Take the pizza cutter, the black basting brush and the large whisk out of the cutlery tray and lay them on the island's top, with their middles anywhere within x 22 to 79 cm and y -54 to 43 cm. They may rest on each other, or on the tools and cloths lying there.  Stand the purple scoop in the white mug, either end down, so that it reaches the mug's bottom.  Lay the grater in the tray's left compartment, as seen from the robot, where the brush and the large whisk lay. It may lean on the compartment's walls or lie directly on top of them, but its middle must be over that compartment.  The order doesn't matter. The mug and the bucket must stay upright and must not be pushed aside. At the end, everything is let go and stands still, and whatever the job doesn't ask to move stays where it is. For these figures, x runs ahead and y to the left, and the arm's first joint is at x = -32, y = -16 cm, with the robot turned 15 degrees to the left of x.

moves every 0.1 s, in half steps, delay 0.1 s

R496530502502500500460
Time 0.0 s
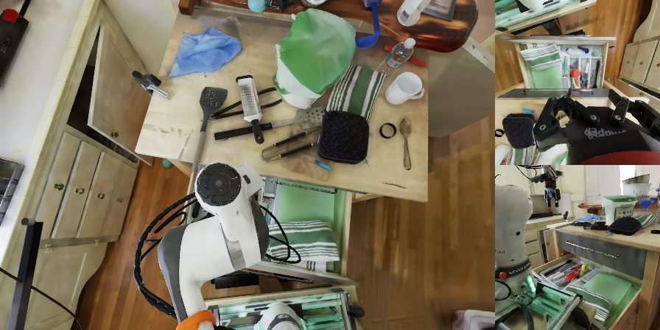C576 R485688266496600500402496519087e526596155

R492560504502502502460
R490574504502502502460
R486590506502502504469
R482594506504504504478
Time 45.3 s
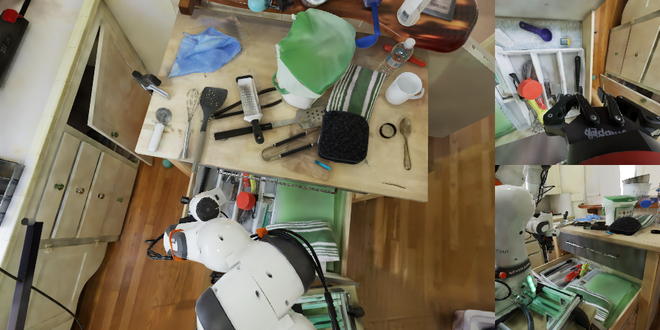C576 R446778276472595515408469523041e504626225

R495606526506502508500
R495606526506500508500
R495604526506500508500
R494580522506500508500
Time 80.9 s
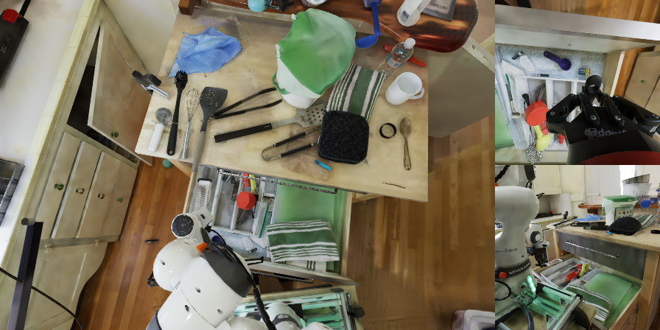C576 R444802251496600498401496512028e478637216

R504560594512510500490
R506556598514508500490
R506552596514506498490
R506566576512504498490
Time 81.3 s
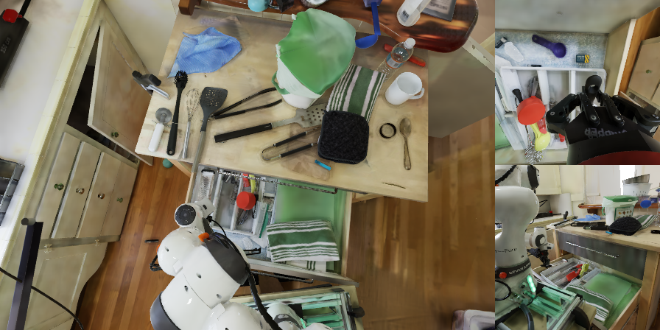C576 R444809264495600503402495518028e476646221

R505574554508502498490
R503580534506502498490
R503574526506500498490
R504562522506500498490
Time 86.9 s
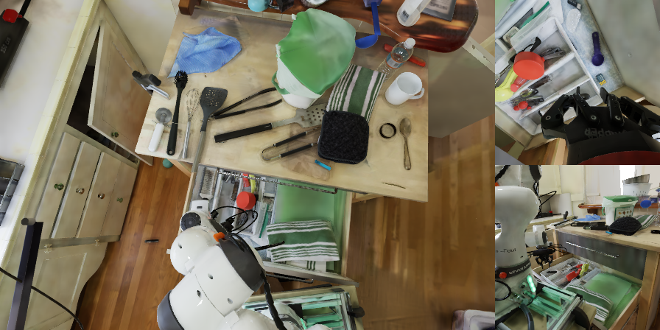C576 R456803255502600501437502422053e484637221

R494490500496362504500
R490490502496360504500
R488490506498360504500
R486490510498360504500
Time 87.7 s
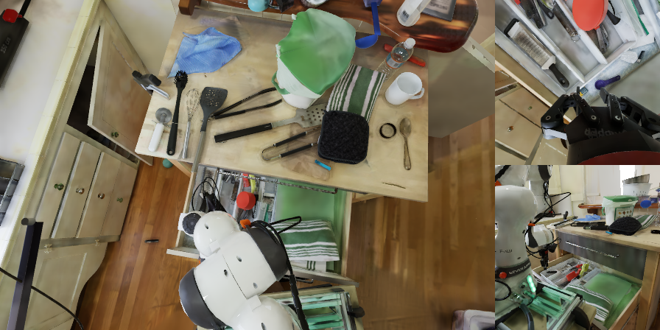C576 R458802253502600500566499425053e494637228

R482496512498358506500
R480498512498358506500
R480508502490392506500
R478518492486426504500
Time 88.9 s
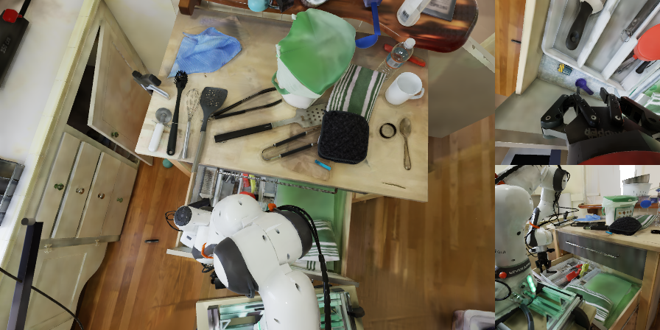C576 R461809245517597483595488530053e508647239

R470520483480484504500
R468516485482488506500
R470514485482488506500
R470514485482488506500
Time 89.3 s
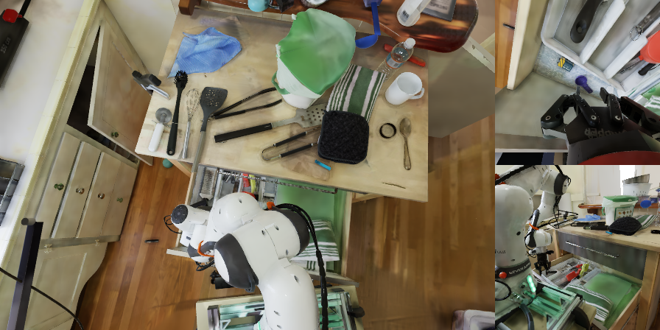C576 R461811243522595479591488539053e508651241

R470514485482488506500
R470510489486492506500
R470506493488496508500
R470504495490498510500
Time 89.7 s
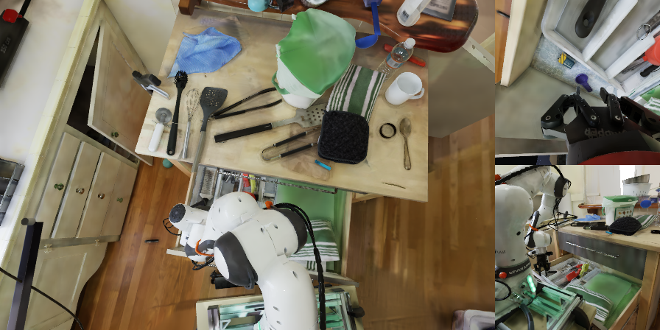C576 R461813241525594476589488544053e507653242

R470500497490500510500
R470500497492500510500
R470500497492500510500
R476500497492500508500
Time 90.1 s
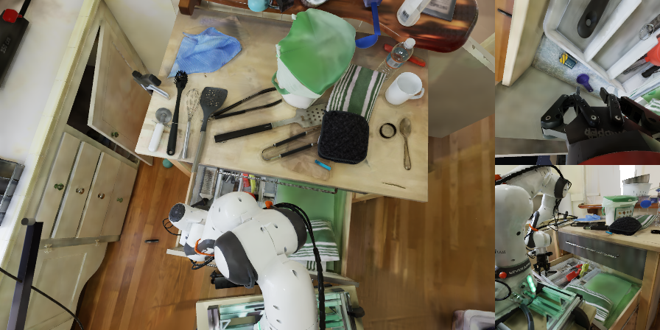C576 R460813241524594475589489544053e508654242

R484502498494500506500
R494502500
hold
hold
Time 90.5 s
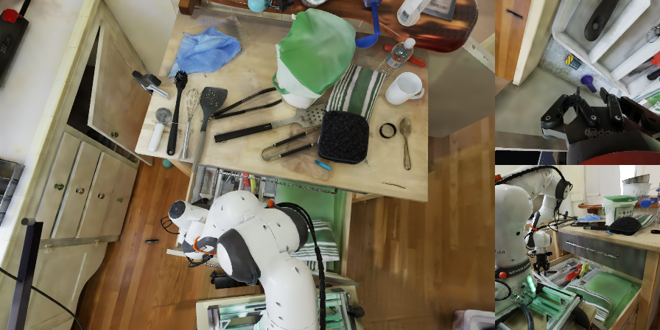C576 R457813241521594472589493544053e509656243

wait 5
R506520494
R510542486
R516566480
R518586478
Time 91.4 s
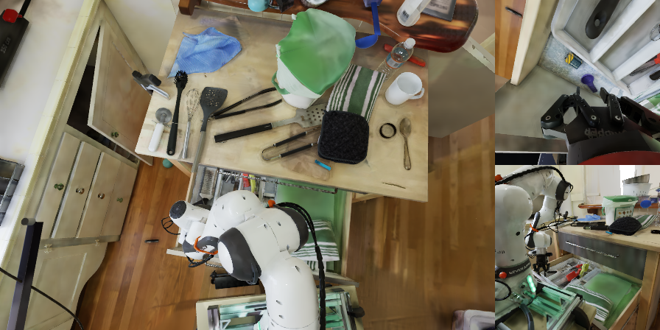C576 R458815239521593470589494544053e509658243

R514594482
R510596486506498502500
R506582492508500502500
R504570496508500502500
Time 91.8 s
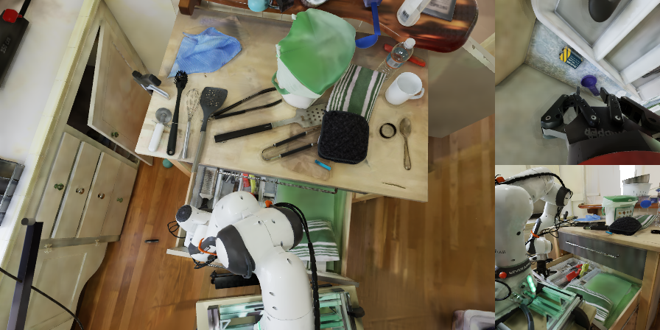C576 R461824235522592469589494545053e507664244

R500548504510500502500
R496530510510500502500
R494518512510500502500
R494512512510500502500
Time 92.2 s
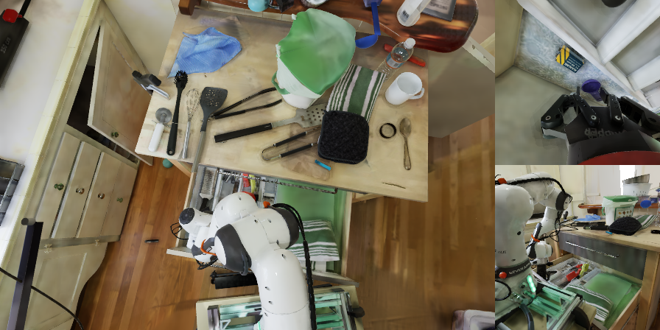C576 R462832233522592469589494545053e506670244

R496512512508500502500
R498512510508500502500
R500510508506500500460
R500508504504500500460
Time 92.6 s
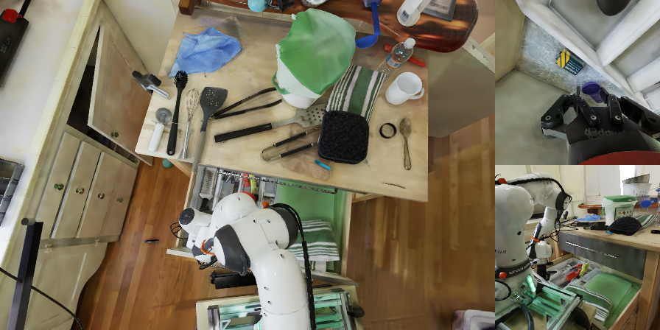C576 R462832234521593471589493545051e505670244

R498504502502500500460
R498504500502500500460
R498504500502500500460
R498504500502500500460
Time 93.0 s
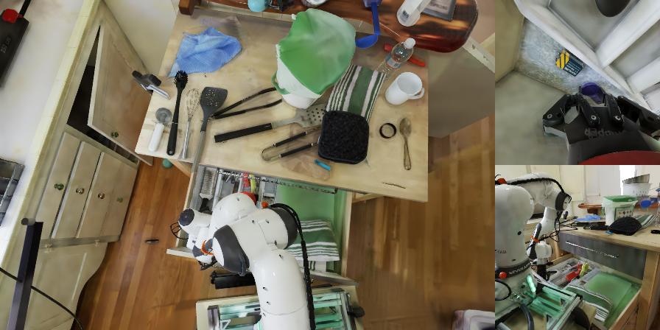C576 R462833235522593472589493545044e505671244

hold
hold
hold
hold
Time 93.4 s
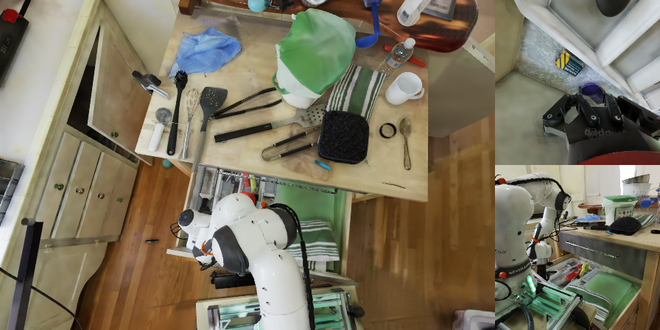C576 R462833235522593472589492544044e504670244

R494482508
R490460514
R484428522
R479400528
R483392524
R496392514494500498490
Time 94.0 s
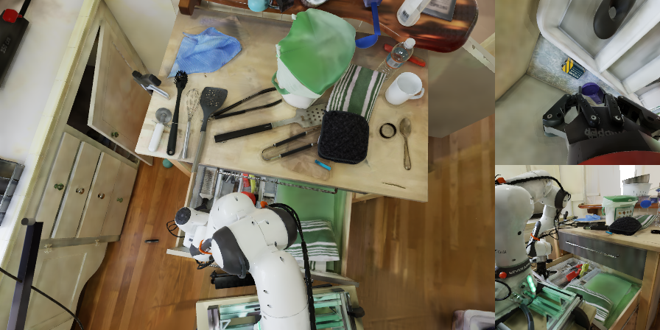C576 R457828239520595475589493545044e504667244

R508418500492500498490
R516442488490500498490
R522462482490498498490
R520472478490498498490
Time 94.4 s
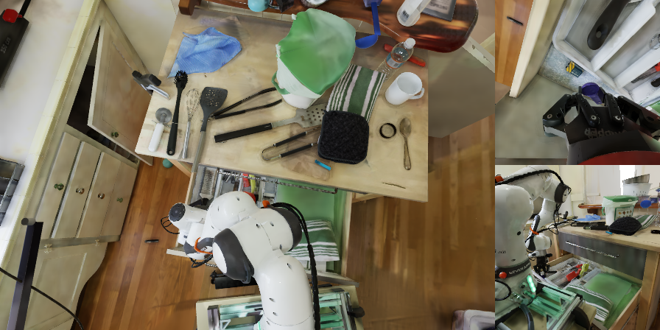C576 R455819242520595476590492544044e506660243

R518476480490498498490
R516474484490498498490
R512476488492500498490
R508480494
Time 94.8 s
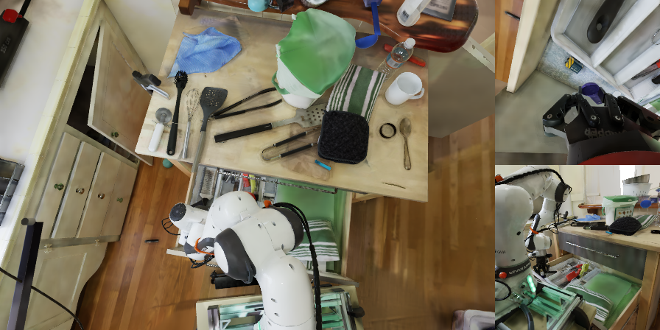C576 R457818240521594474589493544044e507659243

R504488498
R502496498
hold
R498504498
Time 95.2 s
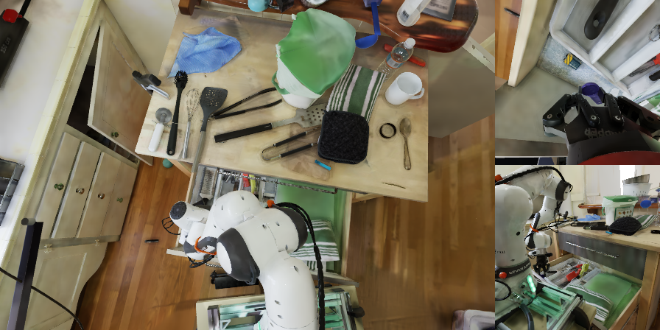C576 R458815240521594472589493545044e508657243

R498504500
R498504502
R498504502
R498504502
R498504502
R498504502
R498504502
R498504502
R498504502
R498504502
R498504502
R496504502
R498504502
R498504500
R498504500
R498504500
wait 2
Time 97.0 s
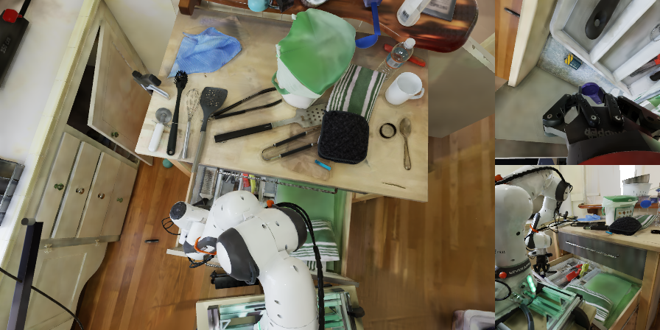C576 R458816240521594472589493545044e508657243

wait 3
R504470506
R506442510
R514396520
R521354524502500498490
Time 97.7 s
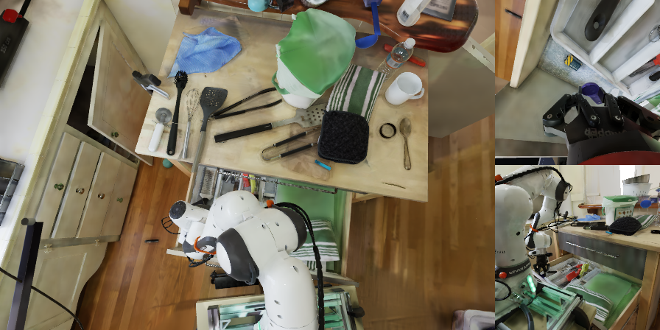C576 R457814241521594472590493544044e509655242

R545330529506502494490
R550364517506500494490
R568364516508502488490
R586372514512506482490
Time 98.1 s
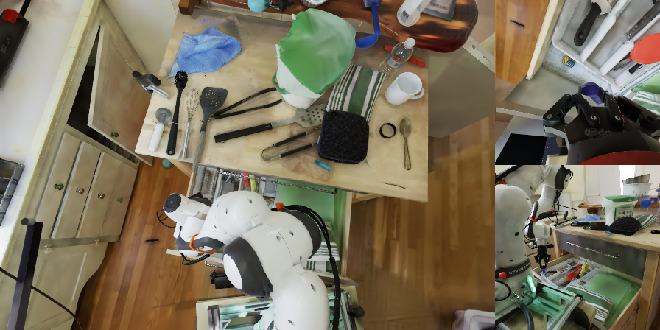C576 R459796247522594475591489541044e513642238

R600366522517512476490
R615360531525518473490
R594392518520514478490
R598392516523516476490
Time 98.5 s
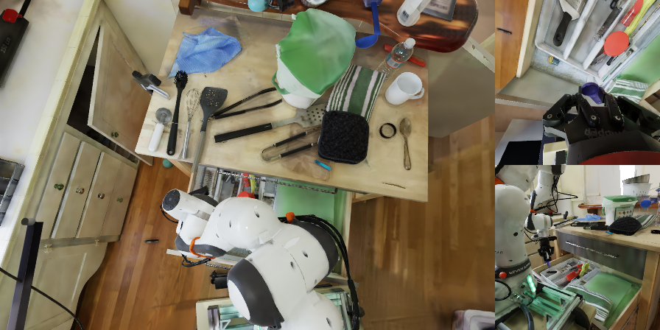C576 R469780253530593481591477534044e517628230

R604390516523518472490
R616380523527522469490
R623370531529524467490
R627366533531524467490
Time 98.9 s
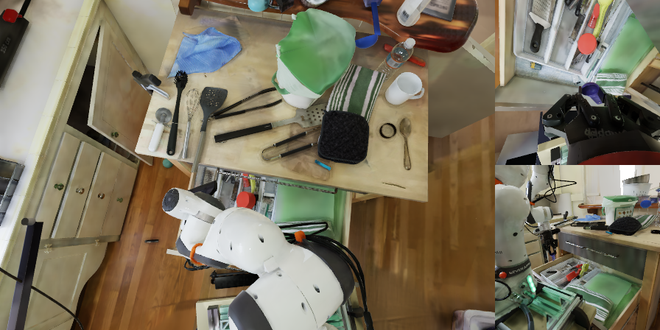C576 R481766259541590488590462522044e518617220

R629366535531524467490
R631368533531524467490
R631370533531524467490
R629372533533524467490
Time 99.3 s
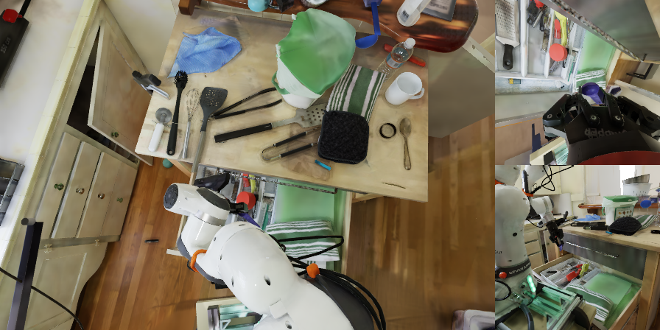C576 R497748266554584495584446504044e519607208

R629374535533524465490
R631374537533524465490
R629380539533522467490
R625386543531520469490
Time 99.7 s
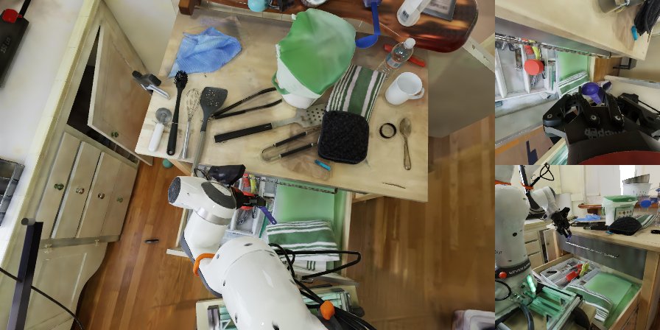C576 R513730272566575499574434485044e520602198

R613402543529518475490
R603414540526514479490
R595426540524512483490
R593432538522512484490
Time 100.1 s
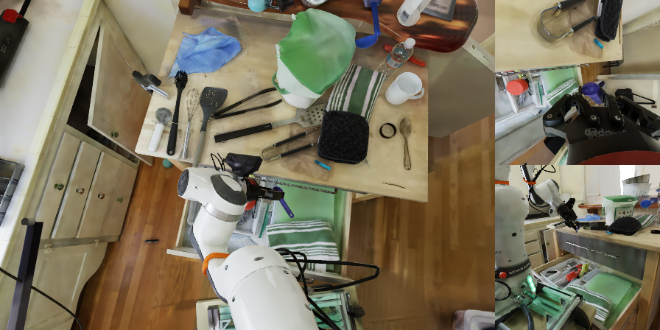C576 R527717278574567501565430469044e521600192

R591436540520512488490
R591438542520510490490
R593440544522510492490
R593444546522508494490
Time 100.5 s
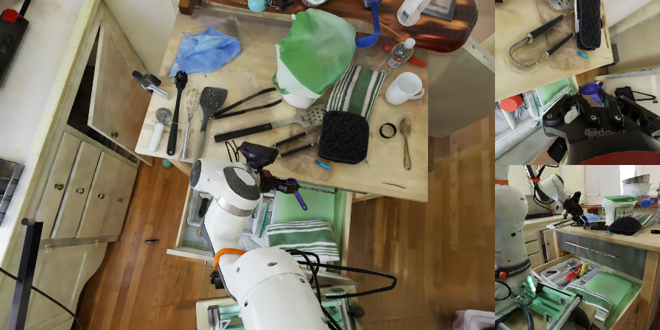C576 R538709284577564503559431459044e523599189

R593450548524506499490
R593454552524504503490
R591456552524504505490
R593460552524502507490
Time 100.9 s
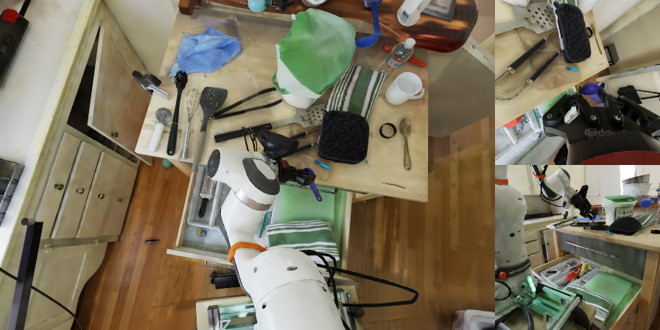C576 R549702291576564506558436449044e525598187

R593462554524502509490
R591466554522500508490
R593468554522500510490
R593470556522498510490
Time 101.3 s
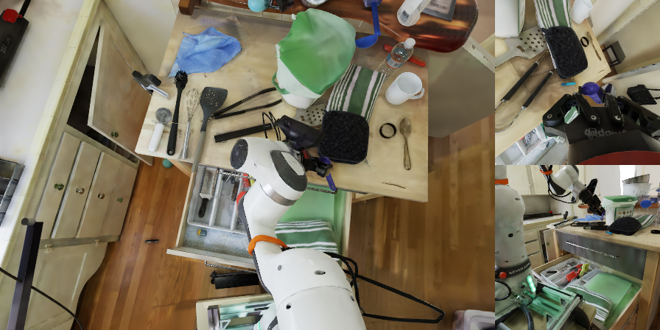C576 R561697299573568511559446440044e527598186

R591472554520496512490
R593472554520496512490
R593472556520496512490
R589474556520496512490
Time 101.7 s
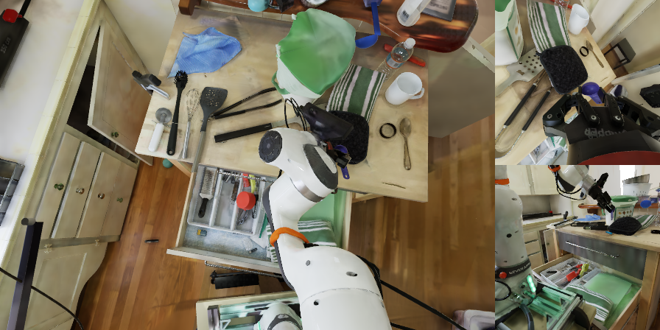C576 R573693307567572518562458434044e530598186

R589476556520496512490
R587482558518496514490
R587486560518498516490
R587488562518498516490
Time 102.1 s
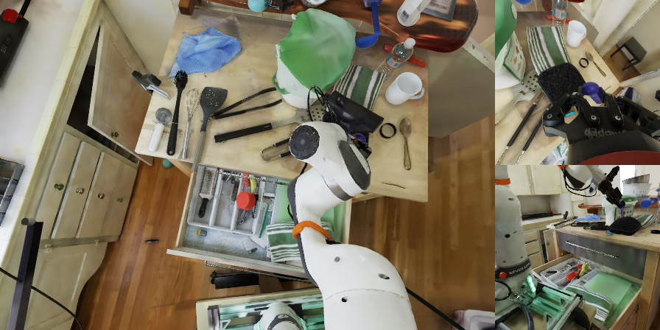C576 R584688314563573526565470430044e533598187

R587488564518498516490
R587488562518498516490
R587488562518498516490
R589486564520498516490
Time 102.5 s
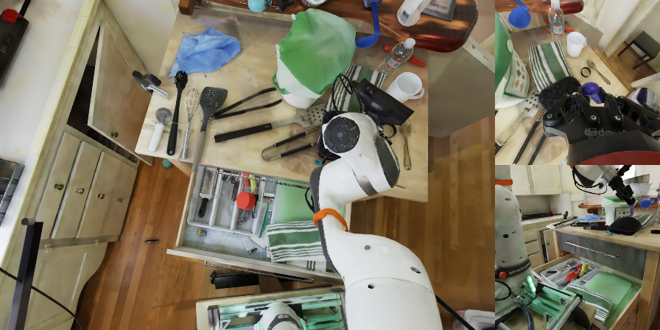C576 R596685322557575533566483427044e537600191

R589486564520498516490
R591486564520498516490
R591486564520498516490
R589486564520496514490
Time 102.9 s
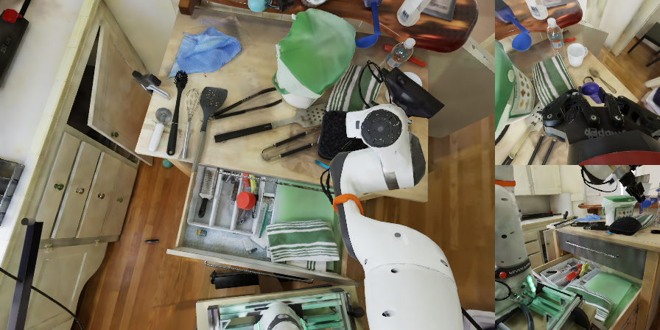C576 R607681330550576541566497425044e542602196

R569492550514496510490
R561494545512496508490
R553494541512496508490
R549492539512496508490
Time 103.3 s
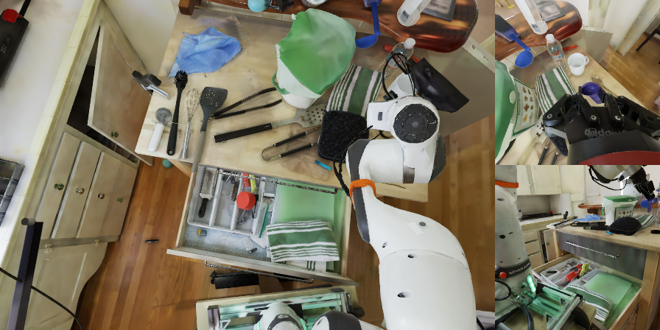C576 R616679336545576546566507425044e547605201

R547492533510498506490
R543494529510498504490
R537496525508498504490
R534498523508496504490
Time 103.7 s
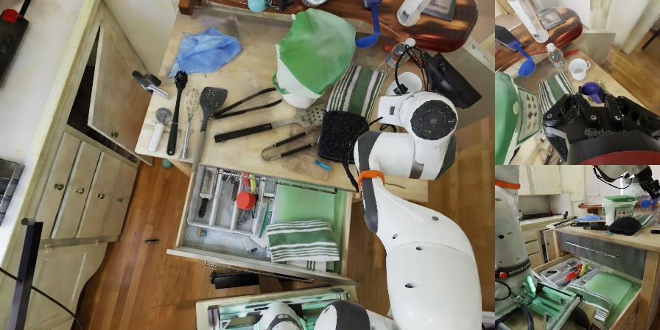C576 R621678340543576550565513425044e550607203

R532500521506496504490
R532498519506496502490
R532498519506496502490
R530498517506496502490
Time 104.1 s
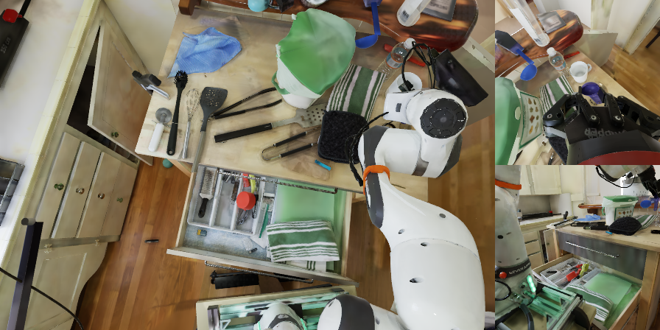C576 R623677343541575551565516425044e551608205

R526500513506496502490
R522502508
R518502506
R514502504
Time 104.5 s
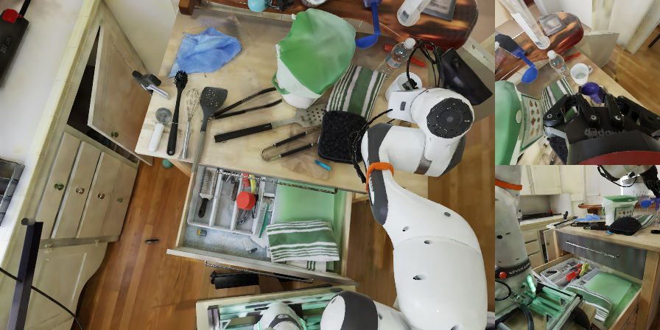C576 R625677344540575553564518426044e553609205

R514502504
R512502502
R510502502
R504502502
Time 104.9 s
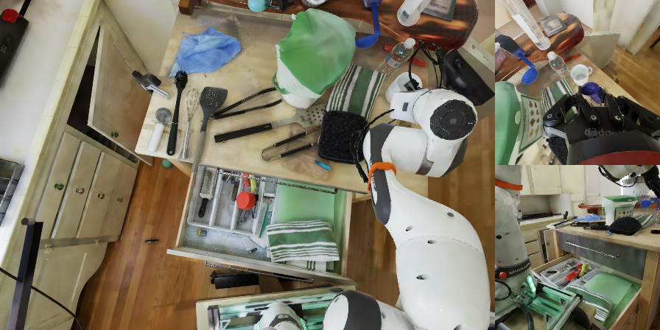C576 R627677344540574554565519427044e554610206

hold
hold
hold
hold
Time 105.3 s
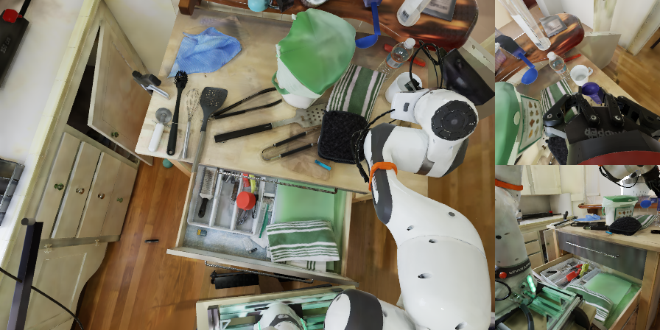C576 R627677345539574554566519427044e555610206

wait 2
R509502526502502498490
R521502554506502496490
R526504569508502494490
R532510587510502494490
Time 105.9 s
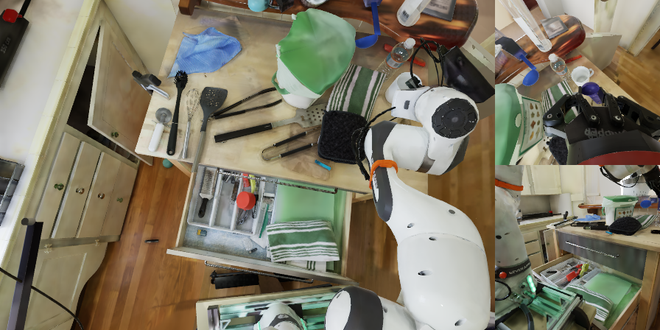C576 R628677347539573556566520427044e556612208

R538512597510502492490
R540510601512502492490
R544506605512504490490
R544504609514504490490
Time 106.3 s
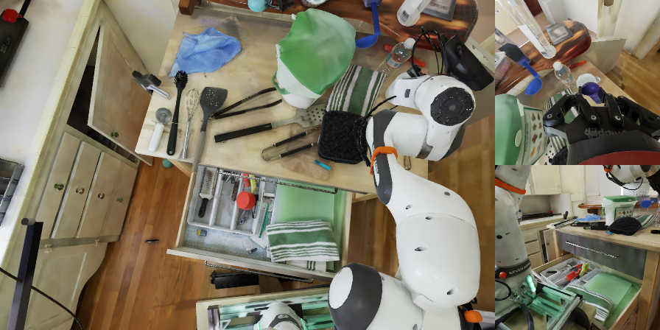C576 R632678359539570559567522429044e560620216

R544502607514504488490
R542524597512504488490
R540546589510504490490
R534552573508506490490
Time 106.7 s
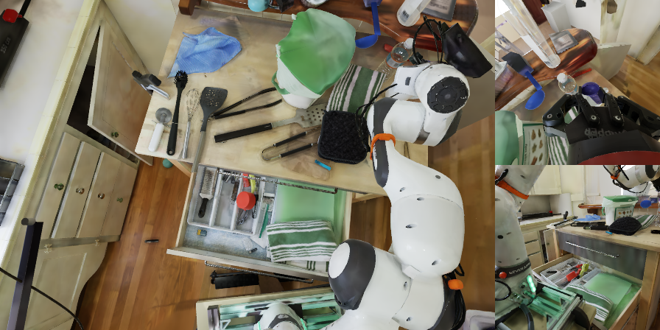C576 R637681371541566563568525431044e564632225

R527560551506504492490
R519562530506504492490
R512540518504504492490
R508536510504504492490
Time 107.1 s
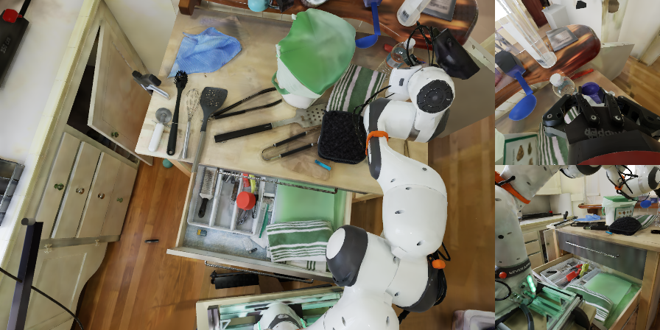C576 R640691377542564565567526431044e566643231

R504532506502504494490
R500530506502504494490
R500530504500504496490
R498528502
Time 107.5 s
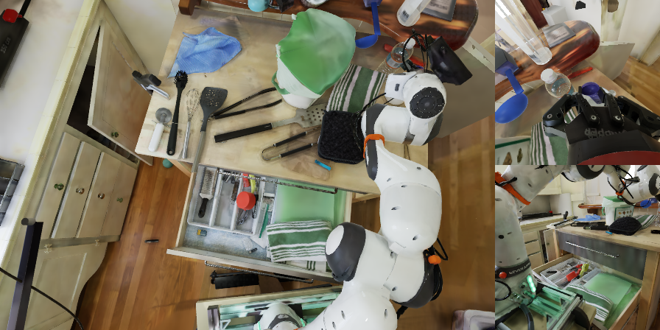C576 R641697377543563565567526431044e567646232

R498524502
R498516502502502494490
R498514502502502494490
R496514500
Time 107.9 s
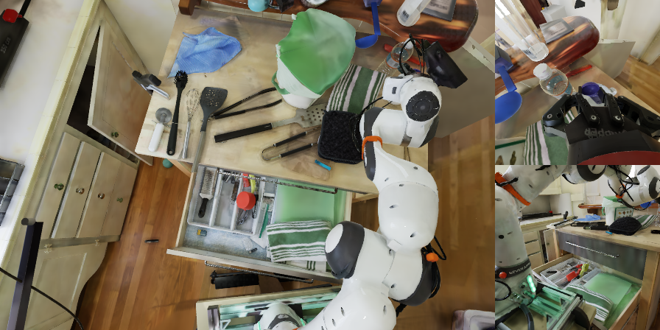C576 R642701377543563565567526431044e567648232

R496518500
R494518498
R494516498
R494510498
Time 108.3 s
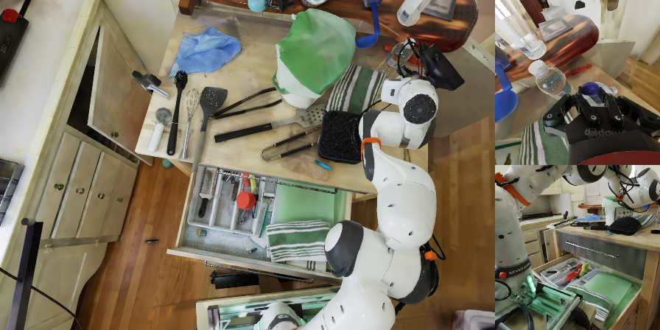C576 R642704377543562565567526431044e568649233

R494504498
R494500500
R492500500
R492500500
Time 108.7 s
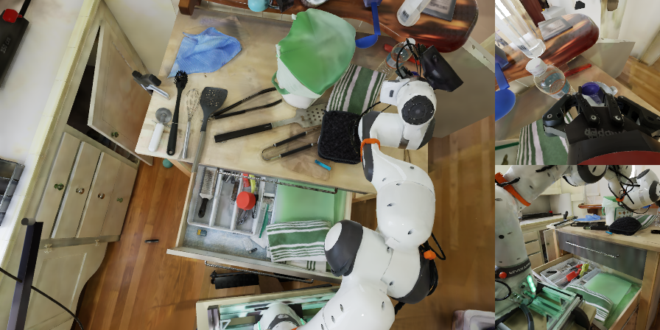C576 R642704377544562565567525431044e568650233

R494500498
R498500496
R500498494
R502498494
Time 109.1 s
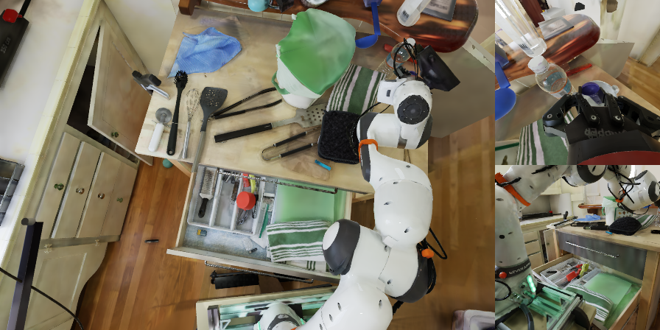C576 R641705378545561565567525430044e567650233

R500496496
R498496496
R498496498
hold
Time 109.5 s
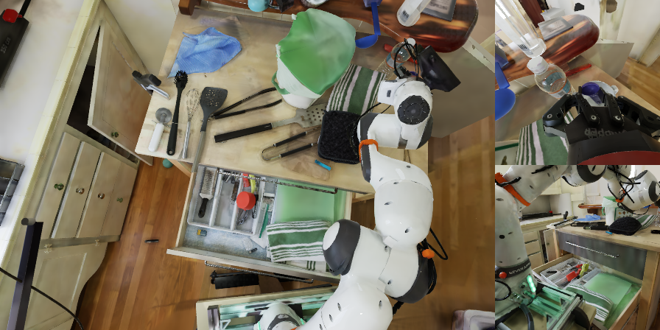C576 R642705377545561565567525430044e567649233

hold
hold
hold
hold
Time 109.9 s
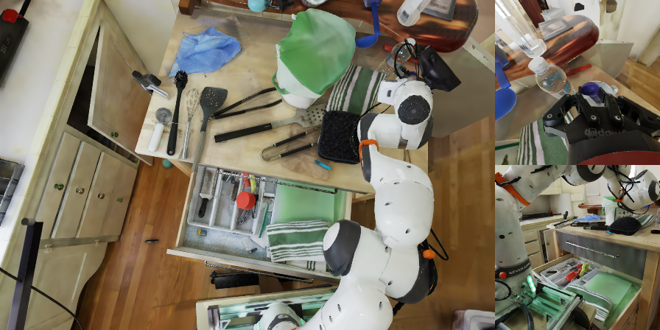C576 R641704377545561565567525430044e567649233

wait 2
R500502500500500500518
R500502500500500500518
R500502500500500500518
R500500500500500500511
